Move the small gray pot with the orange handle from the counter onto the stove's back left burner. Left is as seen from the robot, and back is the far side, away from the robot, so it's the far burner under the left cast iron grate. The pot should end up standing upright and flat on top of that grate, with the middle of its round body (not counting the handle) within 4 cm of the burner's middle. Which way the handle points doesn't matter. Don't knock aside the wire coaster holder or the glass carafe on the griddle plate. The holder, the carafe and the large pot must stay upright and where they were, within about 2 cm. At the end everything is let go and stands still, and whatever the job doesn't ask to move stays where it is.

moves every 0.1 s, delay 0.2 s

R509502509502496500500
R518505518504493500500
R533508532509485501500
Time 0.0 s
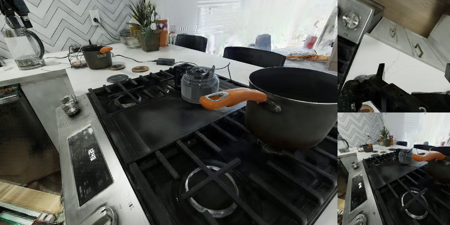C533 R365514418506600506412502547084e347449294

R544511542513479501500
R548513545515474502500
R546514544516472503500
R541513542517471502500
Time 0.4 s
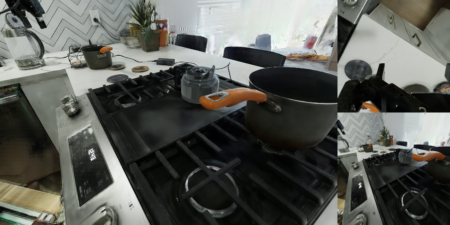C533 R374516427504599516406498534084e349448297

R538512540518470502500
R535510539519469501500
R534509539519469501500
R535508541519470501500
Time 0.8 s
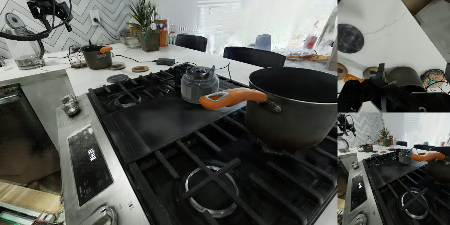C533 R386519438495595530401492510084e353448303

R536507543519470500500
R539507547519470500500
R540507549519471499500
R540508548517472500500
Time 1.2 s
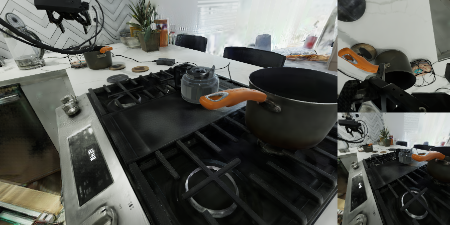C533 R396523448480588544403489478084e358449311

R540507547515474500500
R538506543513478500500
R535505540511481500500
R528503533508486500500
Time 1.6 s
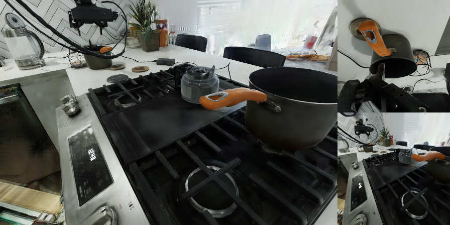C533 R407526462465578552414495450084e365455327

R521501528506489500500
R513498519504492500500
R506496513503495500500
R503495508503496500500
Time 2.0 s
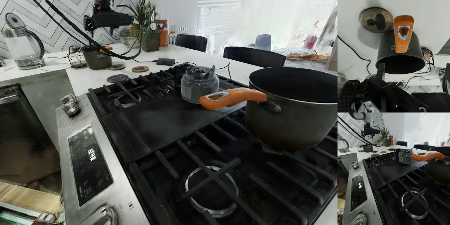C533 R415528469459574553420499440084e371461338

R501494504502497500500
R500495502502497501500
R500496502502497501500
R501498501
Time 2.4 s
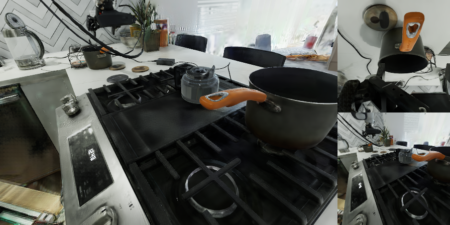C533 R416528472458574553422500438084e373463341

hold
hold
hold
hold
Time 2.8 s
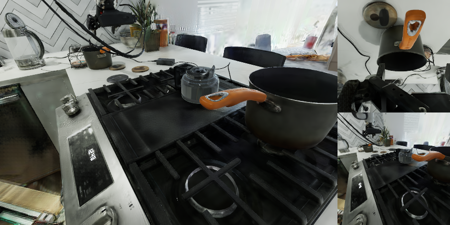C533 R416527472457573553423501436084e373464341

hold
hold
hold
hold
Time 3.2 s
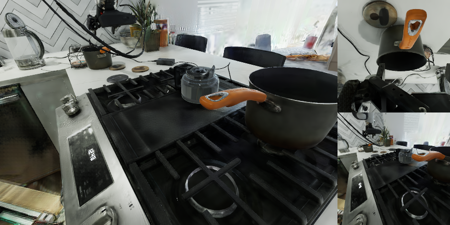C533 R416527473457573553423501436084e373464341

R495509506
R490519512
R484534521
R481545528
R480549531
R480548530
R483540527500502497500
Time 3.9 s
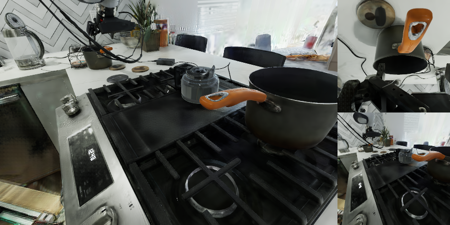C533 R412533476455572552424499435084e374466344

R487532523500502497500
R492522519501502497500
R495515516501501498500
R499508512501501498500
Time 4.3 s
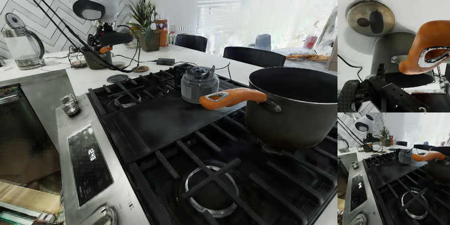C533 R404548484454573551424498435084e373471351

R501504509501502497500
R502502507501502497460
R501501505501502497460
R501501505501502498460
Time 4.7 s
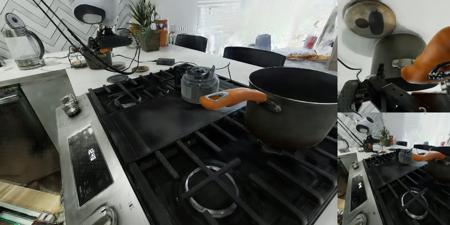C533 R403551486454573551424498435084e373472353

R501502505501502498460
R500502503501501498460
R500502502500501498460
R500502500500500499460
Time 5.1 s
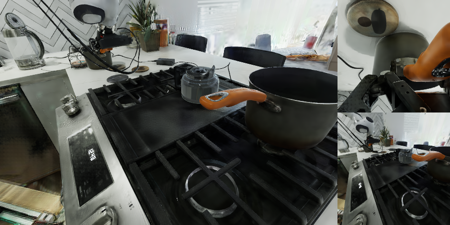C533 R404550488456573552423500436048e373473353

R501502498500500500466
R502502497500500500470
R501502497500500500470
R501502497500500500470
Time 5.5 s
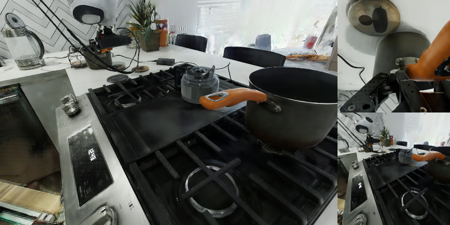C533 R403550488456573553423501436030e373473353

R501502497
R501502497
R501501497
R501501497
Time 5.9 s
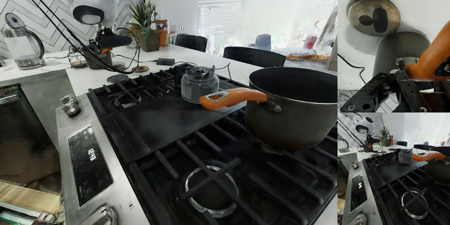C533 R403550488456572553423501436030e373473353

R500501497
R500501498
R500501498
R500501498
R500501498
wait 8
R498489500502500502490
R498479500505500505490
R502461495505502505490
R506443491505504504490
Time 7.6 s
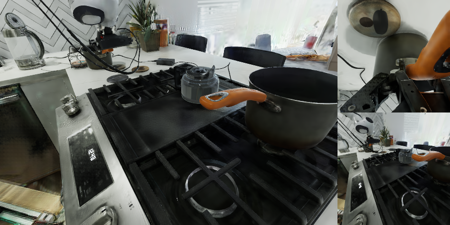C533 R404551488457573553423501436030e373473353

R517430474505510504490
R527423459505516504490
R535432442504524504490
R539442432504530504490
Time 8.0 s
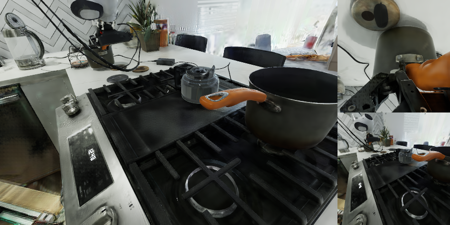C533 R408543484459571557420502440030e372468348

R535457429503534504490
R529468430503536504490
R523474436504536503490
R520476442504536503490
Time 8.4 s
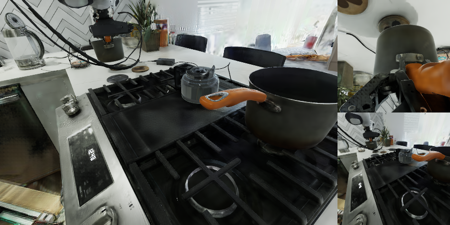C533 R422533468474571566408503460030e369458333

R518475450505537503490
R518473456505537502490
R520471462505536502490
R522469466506536501490
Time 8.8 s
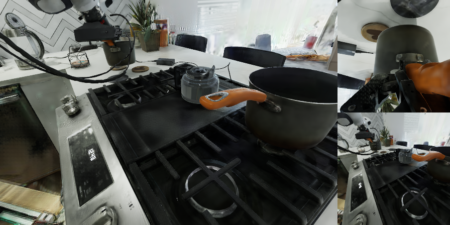C533 R434534446503571570400503501030e362451317

R528468470506536501490
R531468474507535500490
R526469483507527500490
R530470485507526500490
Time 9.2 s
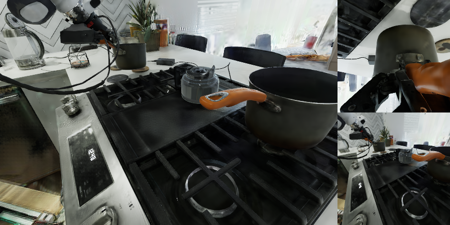C533 R441534433527572564407504535030e359449309

R526470491507520500490
R533469490507522499490
R529469493507519499490
R539470488507522498490
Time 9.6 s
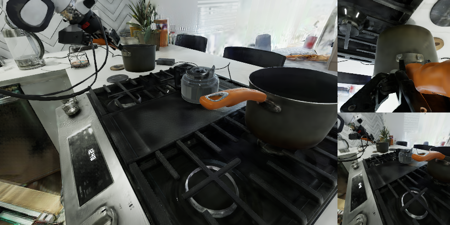C533 R448535426540572556417503555030e356449309

R547470484507524498490
R551469482506523498490
R552468484506520497490
R545466491506515497490
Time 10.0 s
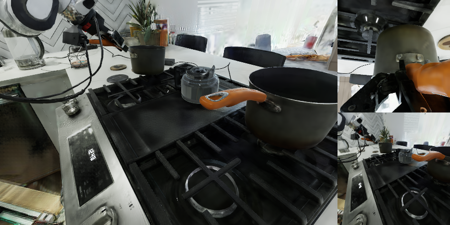C533 R454535421549572549427503568030e355449310

R538466498506512498490
R528467505506508498490
R522468510506506499490
R518469513505505499490
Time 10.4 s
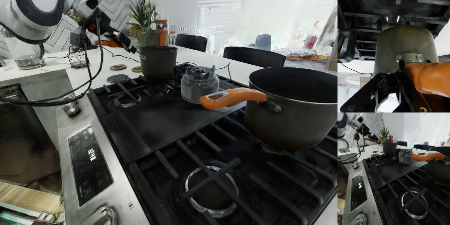C533 R465535413557571542438504578030e355449312

R517469513505504498490
R517469513505504498490
R518469512505504498490
R517471511505504498490
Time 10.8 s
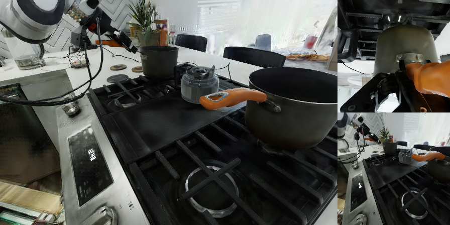C533 R466534413557571541439503579030e355449312

R514476509504502498490
R509483507503501499490
R504491505
R501497502
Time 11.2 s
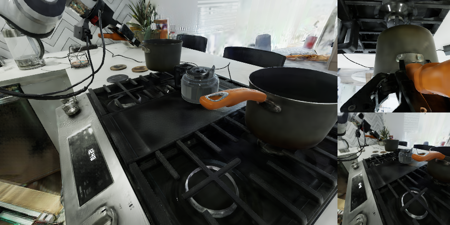C533 R469528415559569542441501581030e356450313

hold
R498502500
R498501500
R498500500
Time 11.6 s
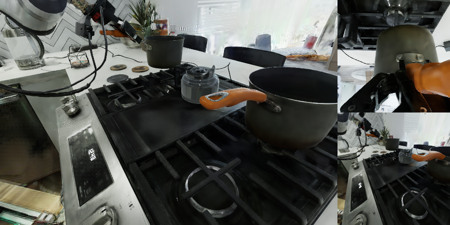C533 R470527416560568542442501581030e357450313

R498500500
R498500499
R498500499
R499500498
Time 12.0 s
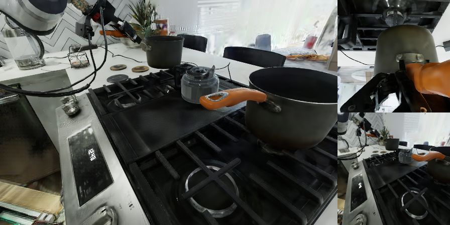C533 R470527416559568543442500581030e357450313

R500500497
R500500497
R500501497
R499501498
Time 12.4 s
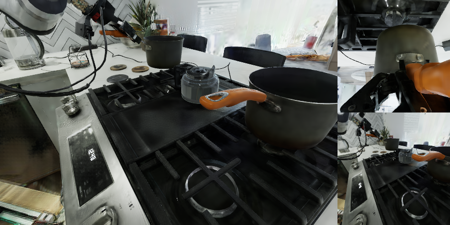C533 R470527417559568543442500581030e357450313

R498500499
R499500499
hold
hold
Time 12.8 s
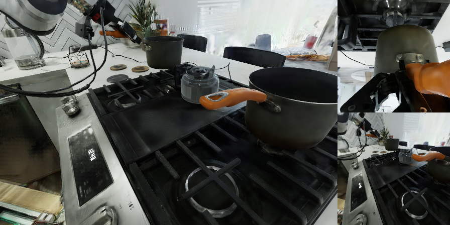C533 R470527416559569543441500581030e357450313

hold
R507505498501500498490
R514511497502500497490
R517516498503500496490
R516518500504500497490
R514518505506500498490
R513513508507500499490
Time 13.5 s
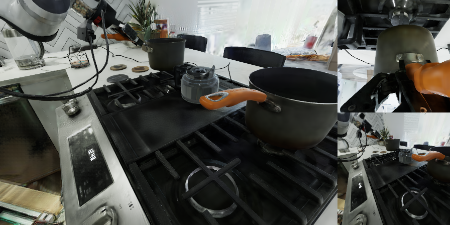C533 R472530414562567541442505581030e359450313

R512512511508500499490
R512513512508500499490
R511512512508500500490
R511512512507500501490
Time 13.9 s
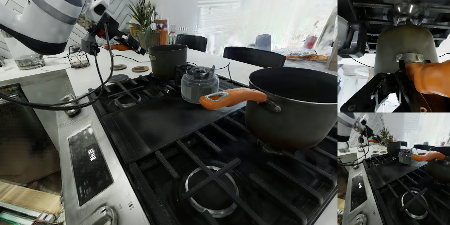C533 R474537412564565541442506581030e366451313

R511508511505501501490
R510505510505501501490
R508502510504501500490
R506501509503501500490
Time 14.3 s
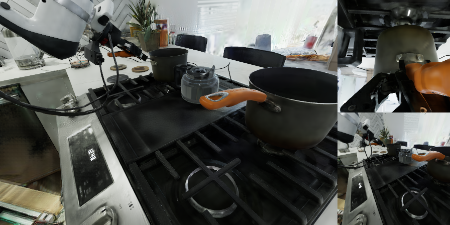C533 R475542413563564544441503581030e372452312

R506501508
R505500508
R505500508
R505500507
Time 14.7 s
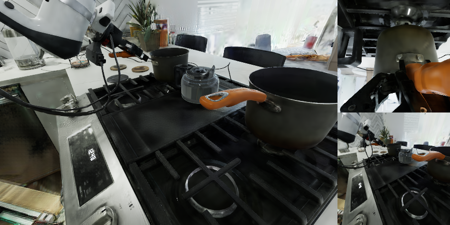C533 R475542413564563544441503581030e374452312

R505500507
R504500505
R503499503
hold
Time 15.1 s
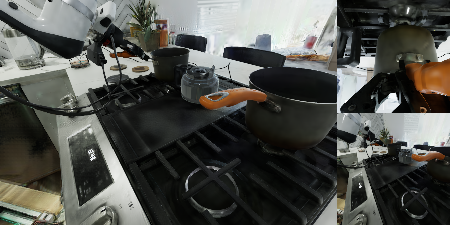C533 R476543415564563545442502581030e376453312

hold
R499498499
R499498498
R499498498
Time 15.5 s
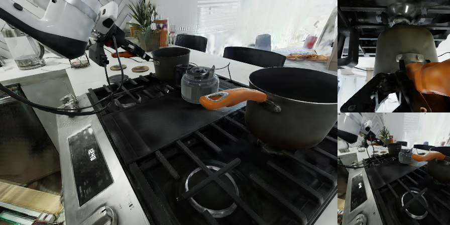C533 R477543416563563545442500581030e377453311

R499498498
R499498498
R499498498
R499498498
R499498498500500500529
R499498498500500500529
R499498498500500500529
R498502497500500500523
R496509497500500502514
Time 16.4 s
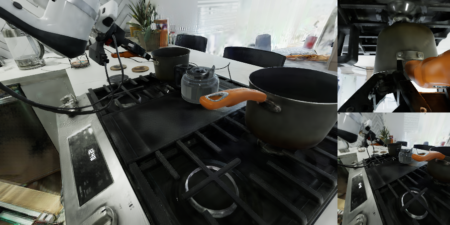C533 R477541416564562545442501581040e377453311

R495512497499500503505
R496512497
R497510499
R499506500
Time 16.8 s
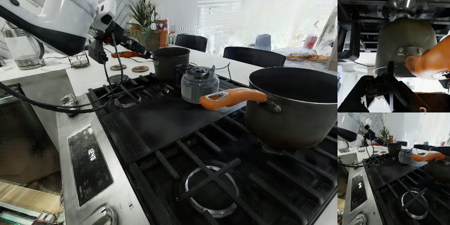C533 R477540415565561545442501582059e376453312

R500503501
R501502501
R501501501
R501501501
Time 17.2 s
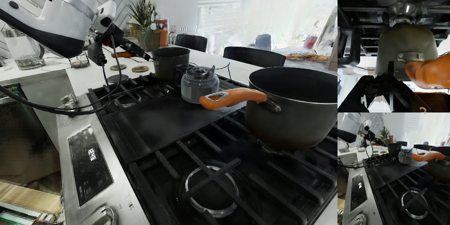C533 R476542415564563544443501582059e376453312

R492492495501499500525
R483483489501499500525
R475474483500500500523
R476469479499501498514
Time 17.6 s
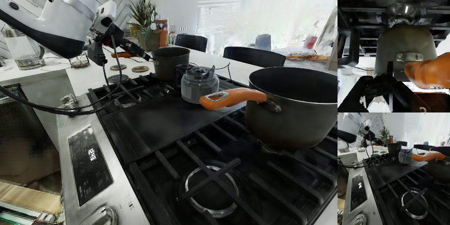C533 R475542415563563546441500581066e375453312

R475467477497502496505
R473466475497502495500
R468461475498502496500
R465457475499501497500
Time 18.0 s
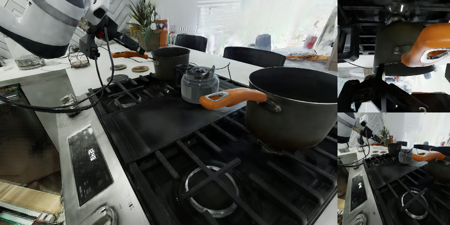C533 R471535412561564547440498580084e364450312

R467462477
R471470479
R477484484
R484495489498501501500
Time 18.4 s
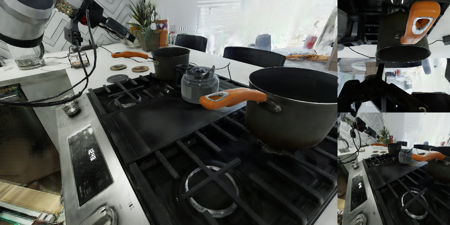C533 R465523407564561547441500580084e352449305

R489502492497501502500
R493505495497501502500
R494504497497501502500
R494503498
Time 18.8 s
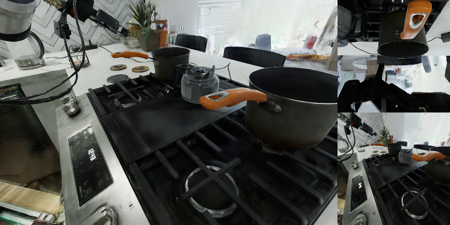C533 R462520404564561547441500581084e347448300

R494501498
R496500498
R498499498
hold
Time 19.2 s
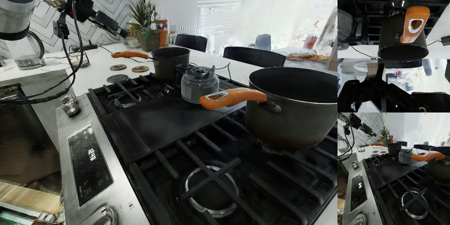C533 R461521404563563546441500581084e347448299

hold
hold
hold
hold
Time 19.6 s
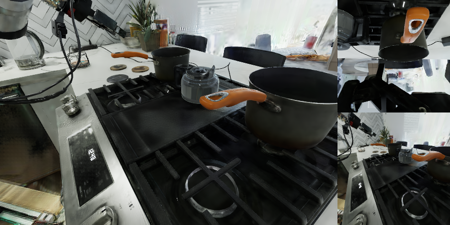C533 R461520404563563545442501581084e346448298

hold
hold
hold
hold
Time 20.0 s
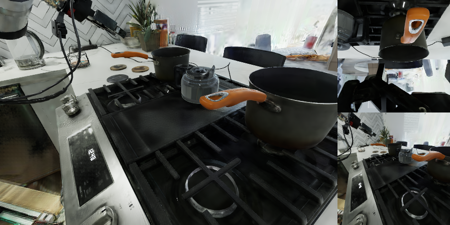C533 R461520404563563545442501581084e346448298

hold
hold
hold
hold
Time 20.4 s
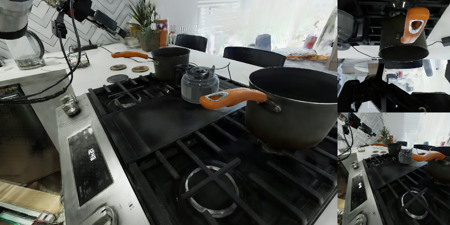C533 R461520404563563545442501581084e346448298

hold
hold
hold
hold
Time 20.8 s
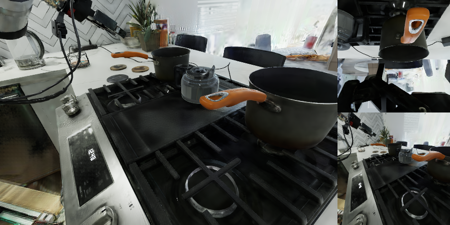C533 R461520404563563545442501581084e346448298

done
